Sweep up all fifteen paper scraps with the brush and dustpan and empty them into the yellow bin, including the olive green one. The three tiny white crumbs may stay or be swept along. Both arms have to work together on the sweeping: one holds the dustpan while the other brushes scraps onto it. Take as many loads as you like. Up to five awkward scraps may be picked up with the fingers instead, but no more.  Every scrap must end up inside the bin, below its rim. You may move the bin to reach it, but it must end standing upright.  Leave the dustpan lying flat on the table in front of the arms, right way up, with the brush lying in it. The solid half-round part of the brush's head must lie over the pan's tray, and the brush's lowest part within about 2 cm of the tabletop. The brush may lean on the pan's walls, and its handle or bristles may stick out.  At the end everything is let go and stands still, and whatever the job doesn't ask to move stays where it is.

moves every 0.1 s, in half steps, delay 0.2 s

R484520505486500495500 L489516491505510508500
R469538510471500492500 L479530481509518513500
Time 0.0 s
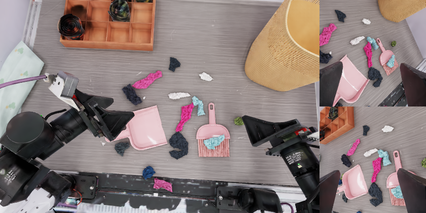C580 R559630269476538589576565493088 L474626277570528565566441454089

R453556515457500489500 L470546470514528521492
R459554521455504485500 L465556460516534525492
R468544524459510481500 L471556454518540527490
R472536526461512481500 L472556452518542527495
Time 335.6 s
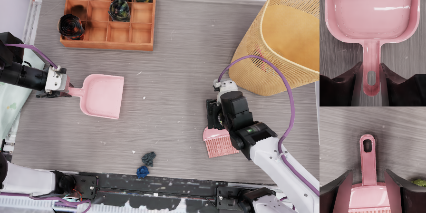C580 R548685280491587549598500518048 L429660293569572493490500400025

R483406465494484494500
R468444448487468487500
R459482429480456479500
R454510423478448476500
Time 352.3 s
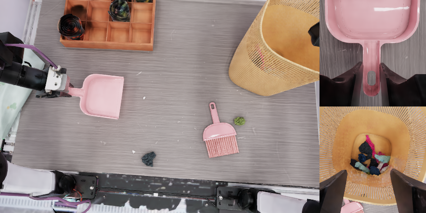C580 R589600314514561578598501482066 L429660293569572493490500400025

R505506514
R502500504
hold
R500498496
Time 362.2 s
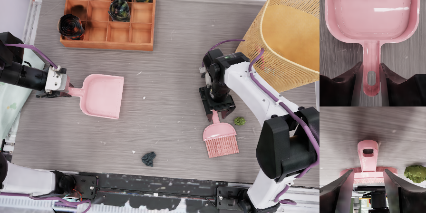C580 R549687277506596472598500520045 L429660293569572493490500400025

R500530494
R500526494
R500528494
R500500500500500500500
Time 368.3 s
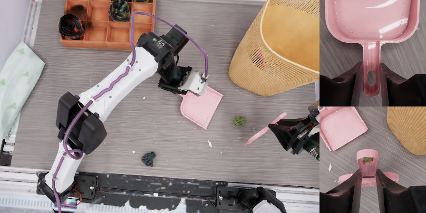C580 R577642269450549571583505555022 L516675299553579469453497412025

R501492508532484506490 L509516511506498500490
R496496502529484506490 L507514512
R496496500527486508490 L507514510
R496496498525486508490 L507516510
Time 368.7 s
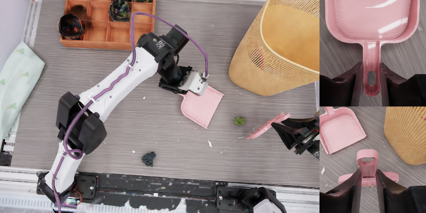C580 R579642270446541573580499560022 L516675299553579470453498412025

R490494501521490509490 L507516510
R484490501519490507490 L507514508
R482486503516492505490 L507514508
R484486503514494505490 L507514508
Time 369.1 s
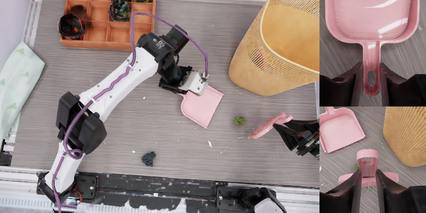C580 R581643269443537574579497562022 L516675299553579470453498412025

R484488503513494507490 L504514506
R484488503513496507490 L504512504
R486488503511496507490 L502510502
R490490503508498505490 L504504500
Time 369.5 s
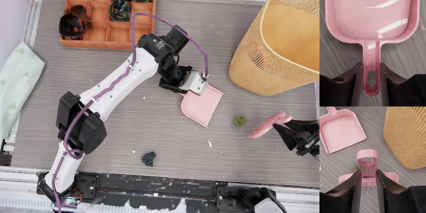C580 R580643269442535574578497563022 L516677300553580472454499411025

R498490504508498501490
R500494504
hold
hold
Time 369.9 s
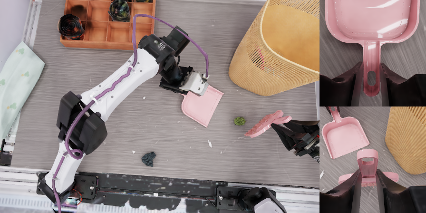C580 R579641269440530574577496564022 L517677300553580472454500411025

hold
R502504500
hold
hold
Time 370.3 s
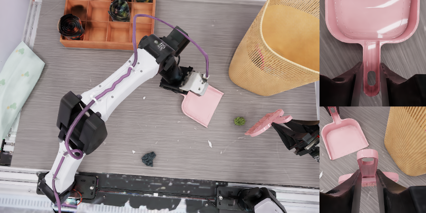C580 R579641270440530574577495564022 L517677300553580472454500411025

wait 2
R500530500
R498558500500500496490
R498568502
R504556506502502494490
R509530509502502494490
R507520510
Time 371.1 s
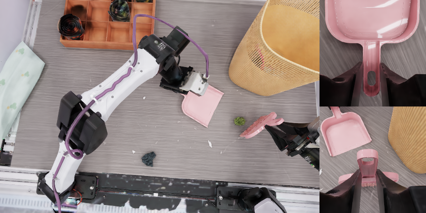C580 R578650269440530574577496564022 L517677300553580472454500411025

R497512512498500498490
R487508515496496500490
R475504520494494500490
R472500524496492498490
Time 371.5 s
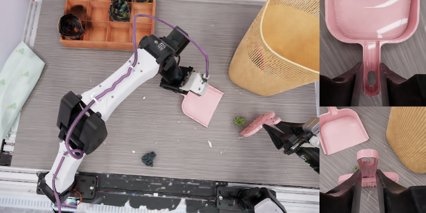C580 R577653270440529574576495564022 L517677300553580472454500411025

R466500527496490496490
R466500529496490496490
R464502531496490496490
R462504531496490496490
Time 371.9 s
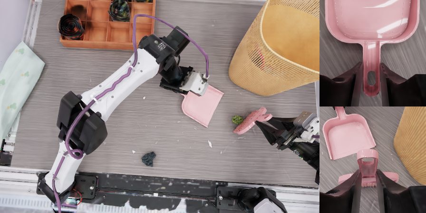C580 R571652273433529569570495571022 L517677300553580472454500411025

R462504531498490496490 L500500500
R462502531498490496490
R464504531498492496490
R464506531496492496490 L500502500
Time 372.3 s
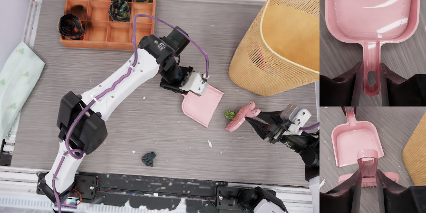C580 R563652276427529562563495577022 L517677300553580472454500411025

R466508529496492496490
R470506528496494496490
R476502526496496496490
R480496526498496496490
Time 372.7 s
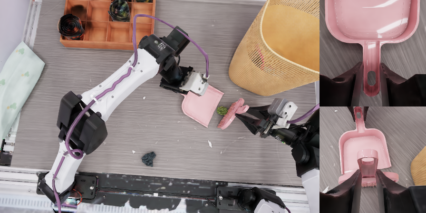C580 R555653278421529554556497583022 L517677300553580472454500411025

R484490527500498494490
R484482531502498494490
R485476541506498494490
R483474547508498493490
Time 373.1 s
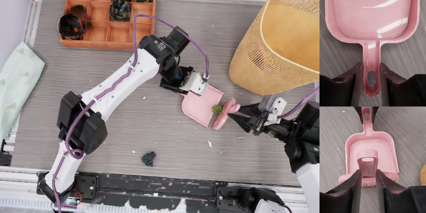C580 R551654279418530549551499586022 L517677300553580472454500411025

R482476551508502493490
R480476552510506493490
R479476548508508493490
R477478546508506495490
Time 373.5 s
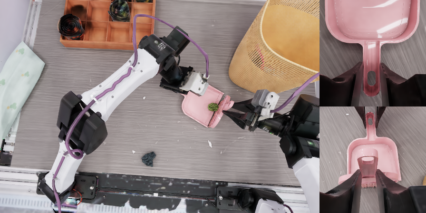C580 R547654281417531546548500588022 L517677300553580472454500411025

R481480535504506498490
R482482527502504498490
R487464515498502498490 L498500498
R492450505494500498490
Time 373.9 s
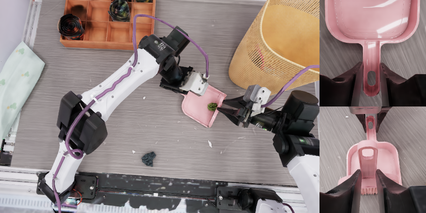C580 R543654283417532545548501588022 L517677300553580472454500411025

R505420512502502498490
R513400519510504497490 L500496500
R520394521516506497490
R515420487514510495490
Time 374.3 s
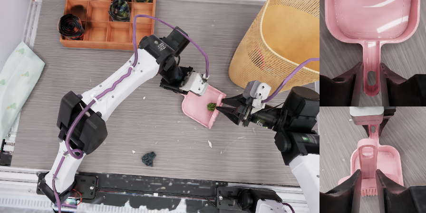C580 R542648284416533544547503588022 L517678300554580472454500411025

R511448453508514493490 L500496500
R504470448504514494490 L500496500
R508490443498518494490 L500496500
R511508451490520495490 L500496500
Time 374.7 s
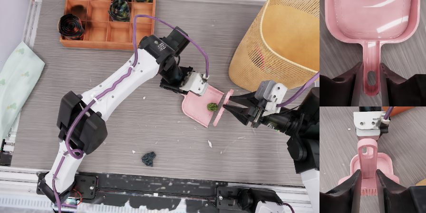C580 R543636279418530549549494587022 L517678300554580472454500411025

R511516451486522495490 L500496500
R512510467490518495490
R510506475492518495490
R511510479490516495490
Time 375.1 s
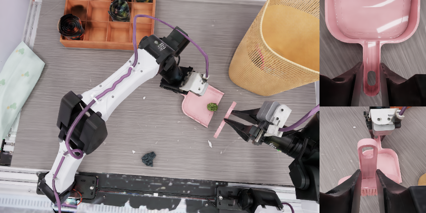C580 R543635270421531553554494584022 L517678300554580472454500411025

R511514479490516495490 L500496500
R509512481490516497490
R507508483494514496490
R507506487494514496490
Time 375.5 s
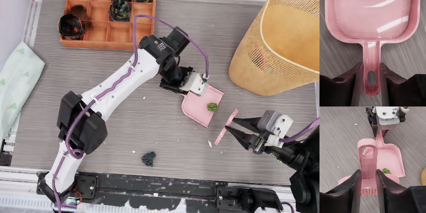C580 R543635266423533555557495582022 L517677300553580472454499411025

R507506489494512496490 L502498504
R507506489494512496490 L502498504
R508508493494512496490 L502498504
R508508499496510496490
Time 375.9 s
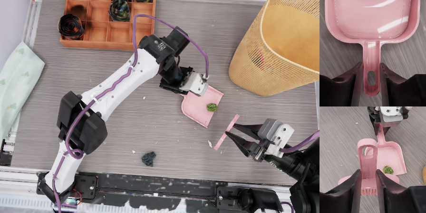C580 R543635263424533557558495581022 L517677300553580472454499411025

R508508505496510496490
R509506507496510496490
R509506509496510496490
R509504507498508496490
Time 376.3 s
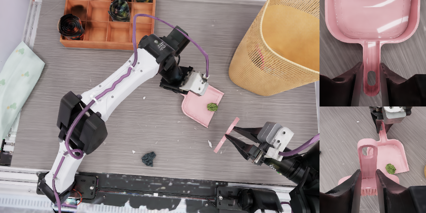C580 R543635262425534557559495580022 L517677300553580472454499411025

R507502508498506496490
R506500506
R502498504
R502496504
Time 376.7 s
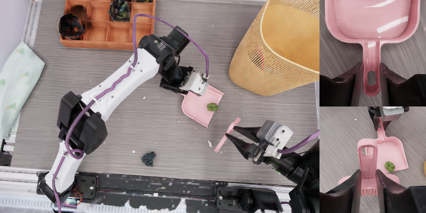C580 R544636262427536559561496579022 L517677300553580472454499411025

R500494502
R500492502
R500492502
R498490502
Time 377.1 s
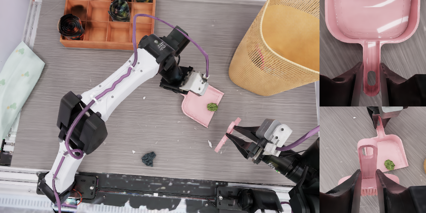C580 R544637262428537559562496578022 L517677300553580472454499411025

R498490502
R500490502
R500490502
R498492500
R498496500
hold
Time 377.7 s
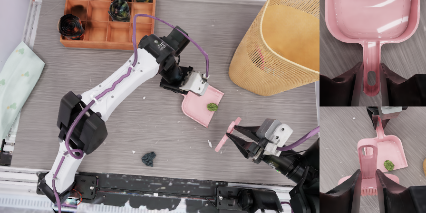C580 R544636263428536559562496578022 L517677300553580472454499411025

hold
R473500484504500504490 L492500503493500486490
R448500468507500508490 L486498505486500473490
R452504469505502508490 L488496503486500473490
R460512473503510508490 L480478507485500465490
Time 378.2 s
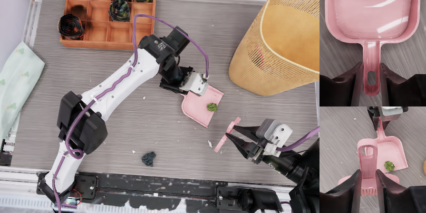C580 R540635261425535557559495581022 L517679300556578470454499411026

R467518488499516508490 L474472506485500463490
R459528487497516508490 L458462495483500455490
R457522483501516510490 L445452486480500451490
R465514492503522510490 L436442473482498447490
